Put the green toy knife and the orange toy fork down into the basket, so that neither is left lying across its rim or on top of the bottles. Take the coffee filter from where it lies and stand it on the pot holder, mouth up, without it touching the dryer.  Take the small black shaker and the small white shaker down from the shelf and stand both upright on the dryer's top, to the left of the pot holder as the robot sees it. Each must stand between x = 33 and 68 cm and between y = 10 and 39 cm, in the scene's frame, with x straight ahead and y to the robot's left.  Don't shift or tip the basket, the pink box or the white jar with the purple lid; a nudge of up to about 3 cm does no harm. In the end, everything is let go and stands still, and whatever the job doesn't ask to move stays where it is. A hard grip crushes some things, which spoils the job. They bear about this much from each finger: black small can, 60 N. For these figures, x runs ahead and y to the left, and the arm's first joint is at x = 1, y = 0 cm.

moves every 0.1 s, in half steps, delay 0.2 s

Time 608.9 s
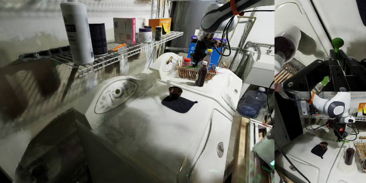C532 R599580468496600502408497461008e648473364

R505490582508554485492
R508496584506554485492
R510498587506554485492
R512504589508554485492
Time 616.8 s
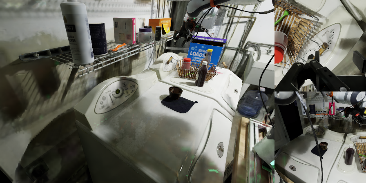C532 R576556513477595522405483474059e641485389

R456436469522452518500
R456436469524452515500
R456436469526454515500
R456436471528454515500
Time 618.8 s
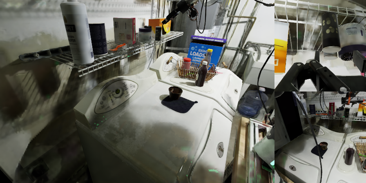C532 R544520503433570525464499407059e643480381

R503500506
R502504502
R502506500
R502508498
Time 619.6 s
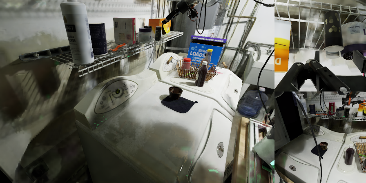C532 R544520504432568527463499407059e643480381

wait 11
R482520504
R469534508
R467534510
R463540514500502500500
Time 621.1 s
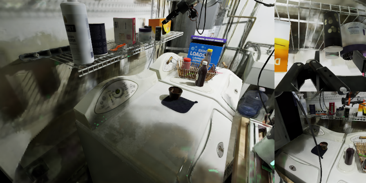C532 R543521503432568527463500407059e643480381

R468542520
R470540522
R474538523
R480528520
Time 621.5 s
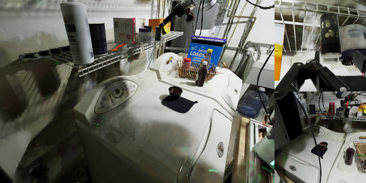C532 R539526503432568527463499407059e641481382

R482524520
R484520520
R484520520
R482522520
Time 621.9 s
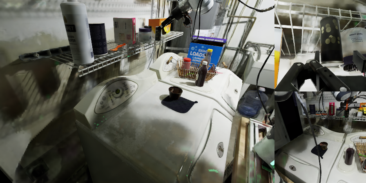C532 R537530504432568527462499407059e640482384

R482524520
R484520520
R488514517
R490510517
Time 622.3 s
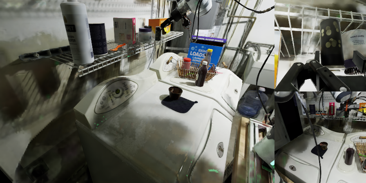C532 R536532504432568527462498408059e640483385

R492506517
R492506517
R492506517502500498460
R490504515502500498460
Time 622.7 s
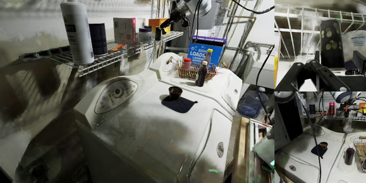C532 R536533505432568527462498408059e640483386

R489502513500500500460
R493500511500502500460
R497498506498502500460
R498498502498502500460
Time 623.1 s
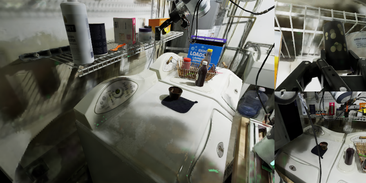C532 R535534506432568527463500407041e639484387

R500498500498502500460
hold
R502498496
R502498496
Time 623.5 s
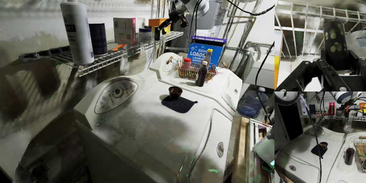C532 R534534507432568528462500408041e639485388

R502498496
R502498496
R502498498
R504498498
R504498498
R502498498
R502498496
R502498496
R502498496
R502498496
R502500496
hold
R502502498
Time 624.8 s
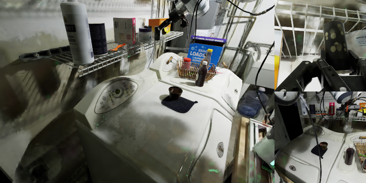C532 R534533507432568528462500408041e639485388

R502502498
R502502498
R502502498
R502502498
R502502498
R502502498
R502502498
R502502496
R502502496
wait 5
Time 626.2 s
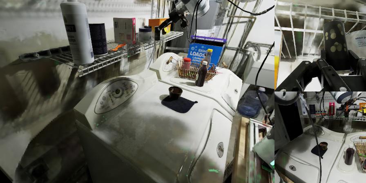C532 R534533506433569528462500408041e639485387

hold
R500482502
R500466502
R504446496498502498490
R507434491498506496490
R515444474495512494490
R521460455495518491490
R519488433493524489490
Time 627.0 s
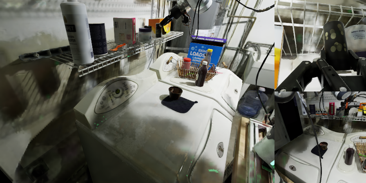C532 R536527505434570528460499408041e639483384

R514510414490528487490
R511520404490530487490
R503528407495532489490
R496532410499532490490
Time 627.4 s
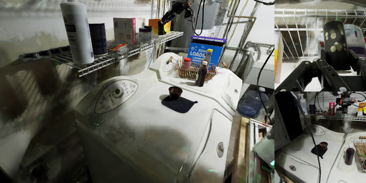C532 R538524495441575530450496414041e640478376

R490536415499532492490
R484542417501532494490
R483542421502532496490
R479544422504530498490
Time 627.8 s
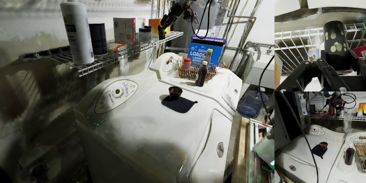C532 R537529481452580535436495423041e642474365

R473542423504530500490
R467542421504528502490
R463540422504528502490
R459540422506528501490
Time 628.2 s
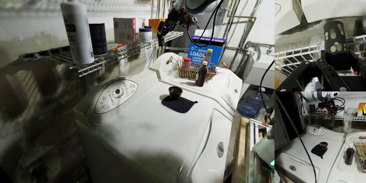C532 R536537469462583541424497435041e642472359

R457540422506528503490
R455540423506526503490
R457540420504526504490
R457540420504526502490
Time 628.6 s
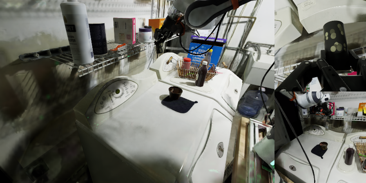C532 R531545456472583549413500451041e642472355

R459540420502526502490
R457540420502526502490
R453542421502526502490
R449544421502526500490
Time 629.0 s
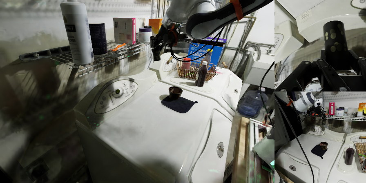C532 R528553444480582554406501465041e641472353

R443548422502526500490
R439548422500526502490
R433548427500526502490
R429548428500524502490
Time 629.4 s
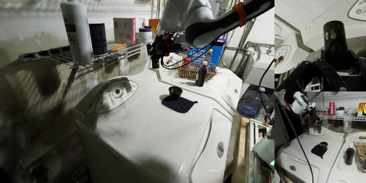C532 R526560432491581558402503481041e638472353

R427548428500524502490
R425550426500524502490
R423552424500526502490
R423556422502526502490
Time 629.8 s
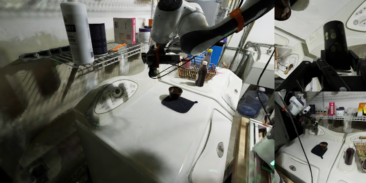C532 R523566422500580560400504494041e633474356

R423558422502526502490
R422560420502524504490
R422562420502524504490
R424564420502526502490
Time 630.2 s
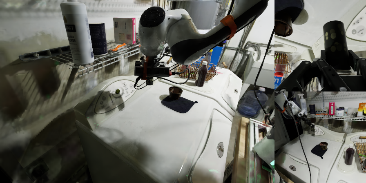C532 R518573411510577563401504510041e623479360

R426566420502526502490
R427572422502526502490
R429574424504526502490
R431578423504526500490
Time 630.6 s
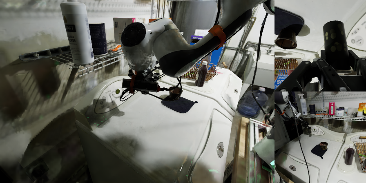C532 R512581398519574565404502526041e610487362

R431580423506524499490
R433586427506524499490
R438588433506522499490
R448574452502516500490
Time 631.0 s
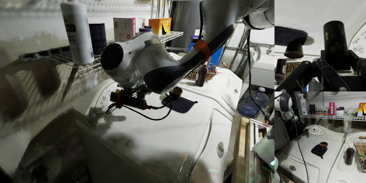C532 R507590388528570566408500539041e599497360

R456572465500512500490
R463568476498510500490
R470560481498506500490
R472558483
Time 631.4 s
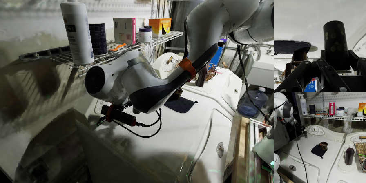C532 R504597383532568566411498546041e591505357

R476552485
R478548484
R478542484494500499490
R478542484494498499490
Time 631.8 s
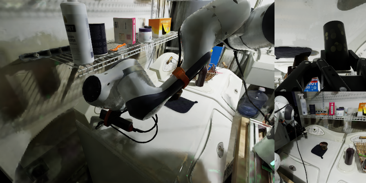C532 R503603383534567566412497548041e588510357

R476542485494498499490
R478544482494498499490
R476544483494498501490
R476540483494498501490
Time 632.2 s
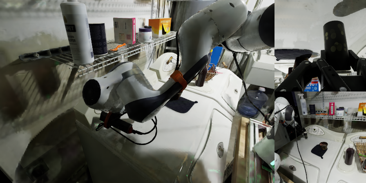C532 R503605383535567566413498549041e587511357

R476534485494496501490
R476530485494496501490
R476528485494496501490
R476528483494496501490
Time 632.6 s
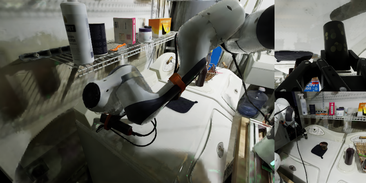C532 R504607383535566566413498549041e586513357

R476528483494496501490
R478526486494496501490
R483520490494496501490
R488512497
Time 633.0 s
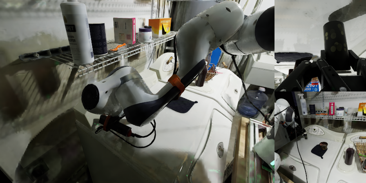C532 R502609382535567566413498549041e585514356

R492502501
hold
hold
hold
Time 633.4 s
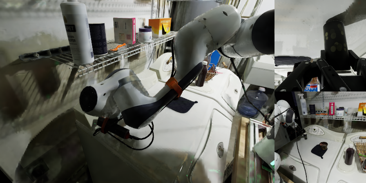C532 R500611381534568565412498548041e584516356

hold
hold
hold
R504500500
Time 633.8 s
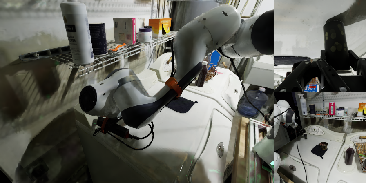C532 R500611381534568565412499547041e584516356

R504500500
R504500500
R504500500
R504500500
R504500500
R504500500
R504500500
R504500500
R504500500500500500525
R504500500500500500525
R504500500500500500525
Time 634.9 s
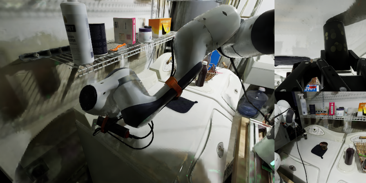C532 R500611381534569564412499547041e584516356

R504498500500500500519
R500494498502502500510
R500492498
R500492498
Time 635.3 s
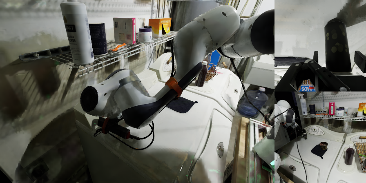C532 R501612381534569564412499547066e584516357

R500492498
R500494498
R500496498
hold
